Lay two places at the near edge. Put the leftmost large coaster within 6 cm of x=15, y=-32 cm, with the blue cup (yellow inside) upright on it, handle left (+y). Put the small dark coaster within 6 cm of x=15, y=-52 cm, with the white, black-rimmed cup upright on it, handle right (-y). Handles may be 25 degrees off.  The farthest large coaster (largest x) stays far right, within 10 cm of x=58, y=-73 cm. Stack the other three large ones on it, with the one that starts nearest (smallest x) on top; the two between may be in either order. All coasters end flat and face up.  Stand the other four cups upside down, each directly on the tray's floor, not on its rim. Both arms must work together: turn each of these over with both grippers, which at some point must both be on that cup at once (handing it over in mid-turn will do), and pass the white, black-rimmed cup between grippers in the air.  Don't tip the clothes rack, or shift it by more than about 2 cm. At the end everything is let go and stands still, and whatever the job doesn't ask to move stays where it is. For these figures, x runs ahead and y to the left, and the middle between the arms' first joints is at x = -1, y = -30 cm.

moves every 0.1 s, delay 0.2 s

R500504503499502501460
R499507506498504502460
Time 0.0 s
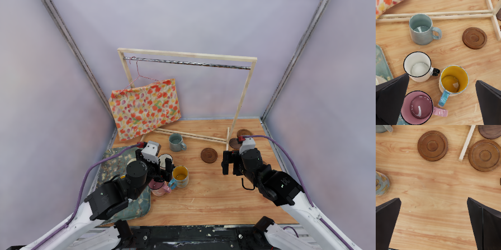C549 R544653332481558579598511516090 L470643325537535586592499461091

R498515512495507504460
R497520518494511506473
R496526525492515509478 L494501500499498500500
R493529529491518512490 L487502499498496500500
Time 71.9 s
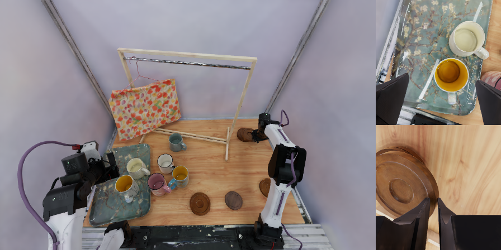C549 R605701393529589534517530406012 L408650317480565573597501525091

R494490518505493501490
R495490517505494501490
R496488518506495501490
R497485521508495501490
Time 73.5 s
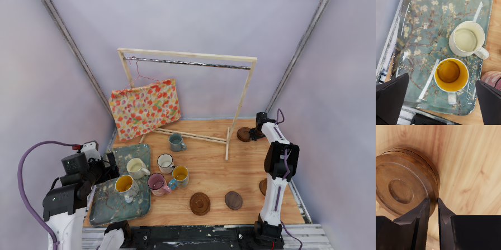C549 R604706400526590535524529407012 L408650317480565573597501525091

R500488504503499500490
R501489504
R501489503
R502492501
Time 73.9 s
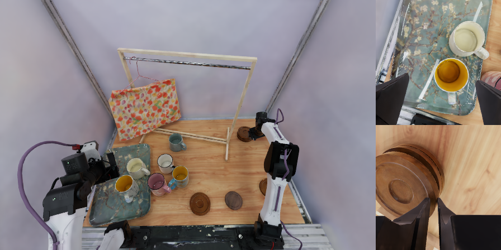C549 R603705401524590537525531408012 L408650317480565573597501525091

R501494499
R501495499
R501495499
R501496499
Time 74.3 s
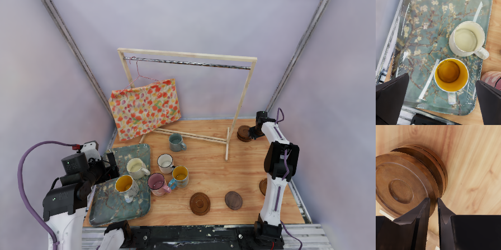C549 R603704402524589538526532409012 L408650317480565573597501525091

R501498499
hold
R501503498
R501503498
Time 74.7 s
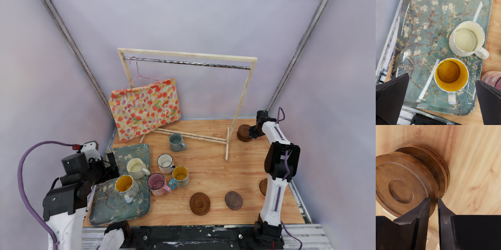C549 R603702402524589540526533409012 L408650317480565573597501525091

R501503498
R501503498
R501503498
R501503498
R500503499
R500502499
R501506499
R502510498
R502514499
R501516499
R501516499
R501516500
R501516500
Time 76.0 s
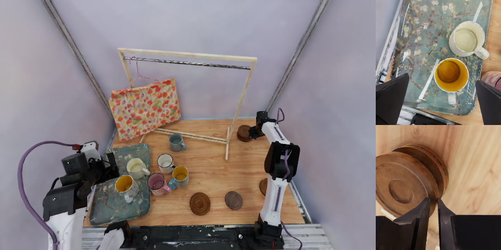C549 R603704402524589539526533409012 L408650317480565573597501525091

R501515500
R501516500
R501516499
R501514499
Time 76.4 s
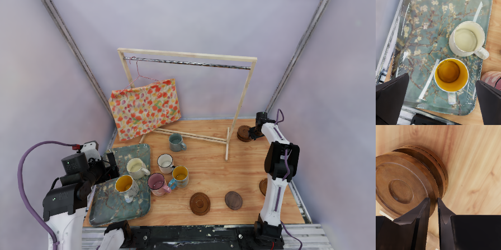C549 R603705402524588540526534410012 L408650317480565573597501525091

R501514499
R501513498
R501513498
R501513498
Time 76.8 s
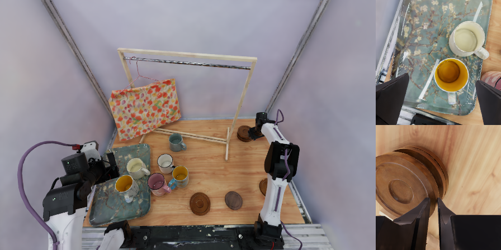C549 R603706402524588540526534410012 L408650317480565573597501525091

R500512498
R500511499
R499510499
R499509499
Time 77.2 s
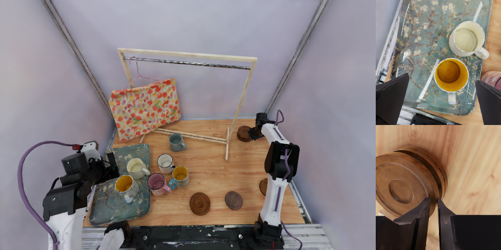C549 R603706402524588540526534410012 L408650317480565573597501525091

R499509498
R499508498
R499505499
hold
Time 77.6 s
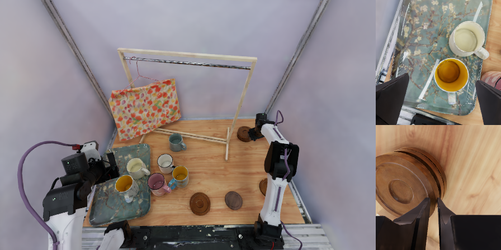C549 R603708402524588540526534410012 L408650317480565573597501525091

hold
hold
R500500500500500500537
R500500500500500500537
R500500500500500500532
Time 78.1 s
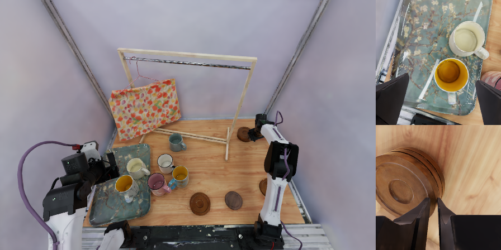C549 R603709402524589539526533409014 L408650317480565573597501525091

hold
hold
hold
hold
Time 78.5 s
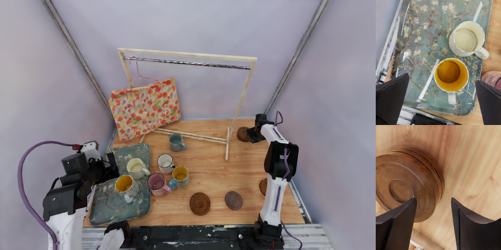C549 R603709402524589539526533409048 L408650317480565573597501525091

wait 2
R501476506505500499500
R503453513509500498500
R503446512509500498500
R502441510509500498500
R499443497506501499500
R496445483504503500500
R494445471503505501500
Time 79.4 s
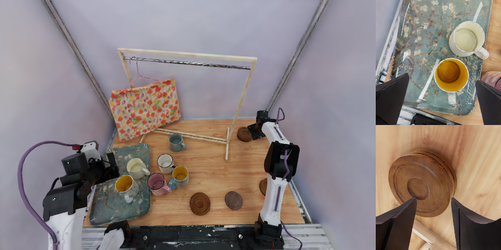C549 R604702405525587543526537411048 L408650317480565573597501525091

R492446461503507502500
R493459465502507502500
R493471462501508503500
R493480460501509503500
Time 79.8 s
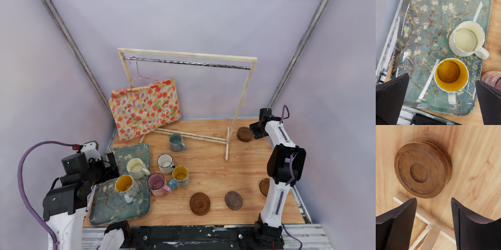C549 R602692398525586544525538411048 L408650317480565573597501525091

R492485452499511503500
R492479452502512503500
R495475455504513502500
R496478452503513502500
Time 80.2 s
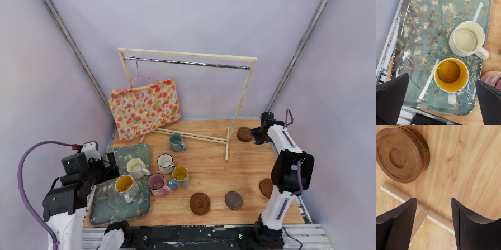C549 R600690385524589539518535408048 L408650317480565573597501525091

R499483466503511501500
R501489466502512501500
R503494461501513501500
R503499452500514502500
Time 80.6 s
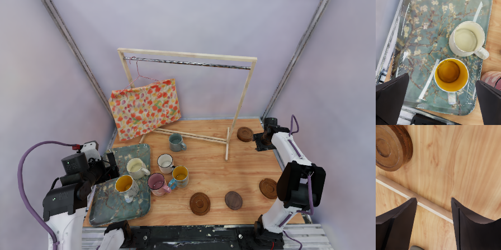C549 R598686373524589538510537407048 L408650317480565573597501525091

R504493463502512501500
R505493465503513500500
R506498463502513501500
R506506454500514502500
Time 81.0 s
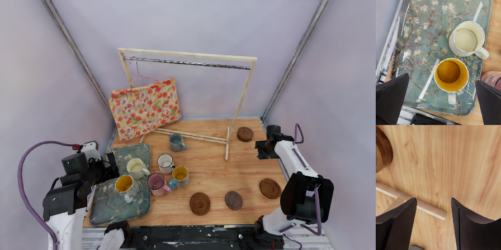C549 R598688361525591534501535406048 L408650317480565573597501525091

R507502462501513501500
R506500466502512501500
R504502467502512501500
R505506461501513502500
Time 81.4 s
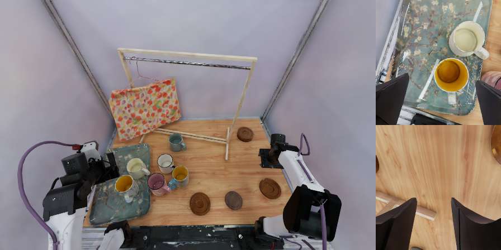C549 R599690350526592531492534406048 L408650317480565573597501525091

R505507459500513502500
R506506458501514502500
R504506455501514503500
R503508452501514504500
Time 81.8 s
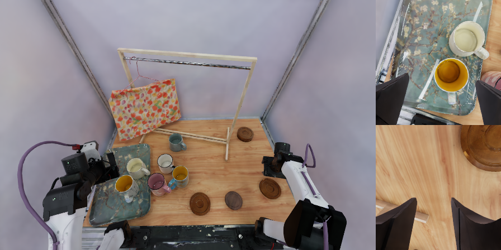C549 R601692338527592528481534408048 L408650317480565573597501525091

R501505463501511503500
R499508463500510504500
R498512463499510504500
R498515460499510505500
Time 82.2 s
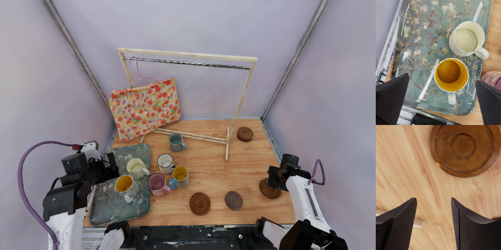C549 R604694325530592527470536412048 L408650317480565573597501525091

R498512465499509504500
R496513474499506504500
R495515480499503503500
R494517483498502503500
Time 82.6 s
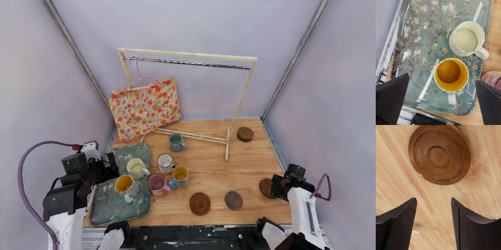C549 R606697316530592524460535416048 L408650317480565573597501525091

R496514486
R498509491
R499508492501501501500
R499508493
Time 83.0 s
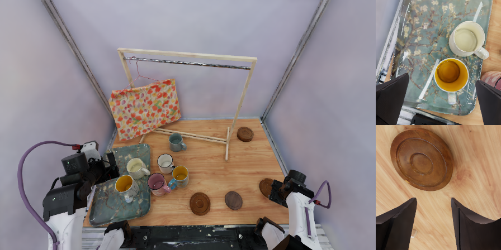C549 R605702310528593521456532416048 L408650317480565573597501525091

R499508493
R498508493
R498506495
R498503497
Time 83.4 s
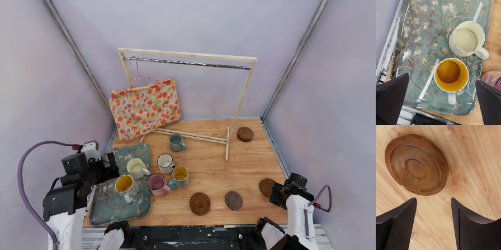C549 R605704308528594521454532417048 L408650317480565573597501525091

R498501498
R498501498
R497501498
R497501498
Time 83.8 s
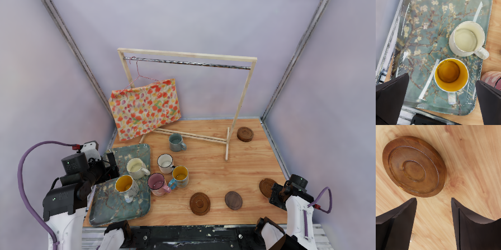C549 R605705308528594522454533417048 L408650317480565573597501525091

R498501498
R498501498
R498501498
R499501498
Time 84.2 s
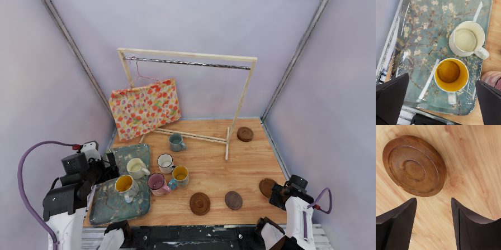C549 R605705308528593522455534417048 L408650317480565573597501525091

R499501499
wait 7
R500510499499501501477
R500517499499501500477
R500517500500501500483
R504513504
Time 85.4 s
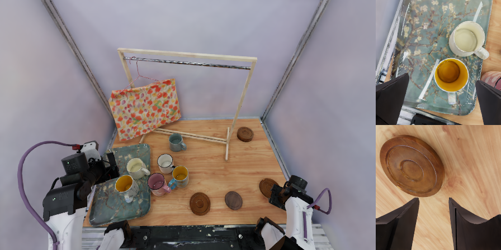C549 R604707307527594521455532417034 L408650317480565573597501525091

R507510507503502497500
R508509508504502497500
R507506507503502497500
R507504507503501497500
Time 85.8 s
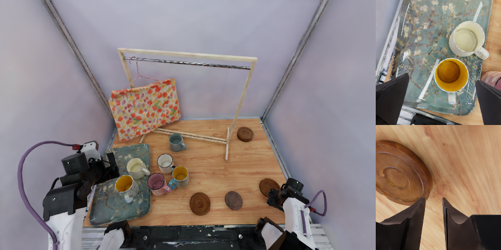C549 R603713305525595519454529416025 L408650317480565573597501525091

R507503508503501497500
R506504507503501497500
R506504506502501498500
R506504506503501498500
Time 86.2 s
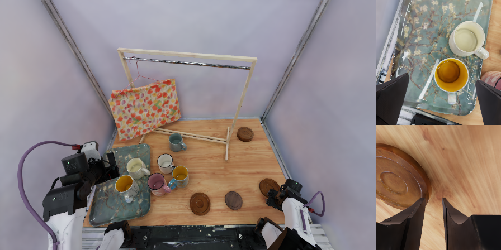C549 R604715306526595520454530416025 L408650317480565573597501525091

R505504505502501498500
R504506503
R502506501
R502504501
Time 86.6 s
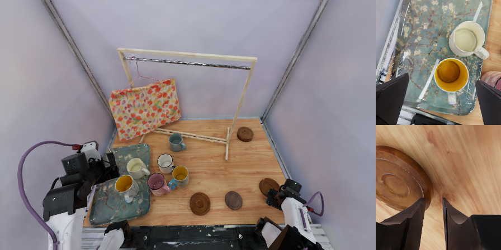C549 R604716307527594522454532417025 L408650317480565573597501525091

R502503500
R502503500
R502503500
R501503500
R501503500
R501502499
